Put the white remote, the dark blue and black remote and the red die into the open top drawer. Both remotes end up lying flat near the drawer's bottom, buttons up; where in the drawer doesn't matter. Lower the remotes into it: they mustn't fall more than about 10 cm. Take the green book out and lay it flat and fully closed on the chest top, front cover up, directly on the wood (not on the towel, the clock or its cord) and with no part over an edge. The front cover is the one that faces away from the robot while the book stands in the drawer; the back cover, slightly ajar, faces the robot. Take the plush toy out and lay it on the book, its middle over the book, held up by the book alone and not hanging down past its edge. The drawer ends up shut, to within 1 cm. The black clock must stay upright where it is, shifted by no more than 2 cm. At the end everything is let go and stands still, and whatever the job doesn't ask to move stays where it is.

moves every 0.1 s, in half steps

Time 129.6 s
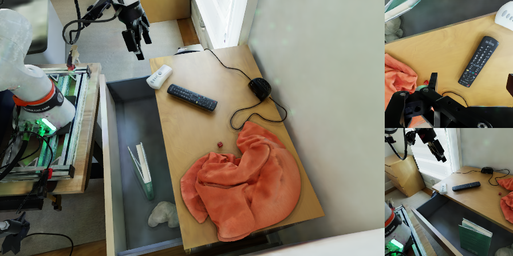C562 R468648397523595476516520597089e342549386

R502526513499486506500
R502550528497470509500
R505574543496456515500
R508588550495450518500
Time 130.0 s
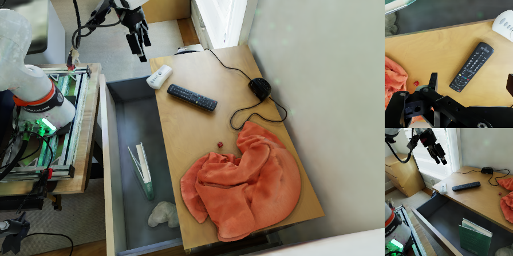C562 R468654400521595478502522598089e346548386

R509594552495448521490
R512594552496446519490
R512592552498446518490
R512590552500446517500
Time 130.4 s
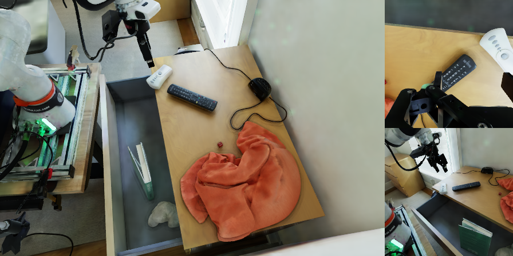C562 R468668407517597482475522594079e360544386

R512586552501446519500
R515584553504446519500
R518582554505446518500
R522582553508446519500
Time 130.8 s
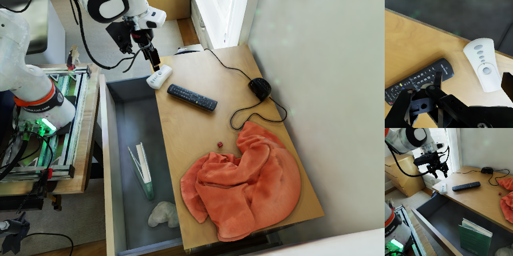C562 R468679413513598487452518586079e374543386

R520560540506462513500
R521556537506466513500
R519550535508468512500
R517546535508468512500
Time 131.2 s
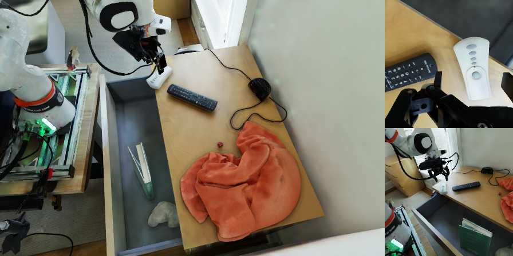C562 R469690418507599493434510574079e388544387

R514532527507478507500
R512530528507482507500
R511524526507484507500
R511522526507484507500
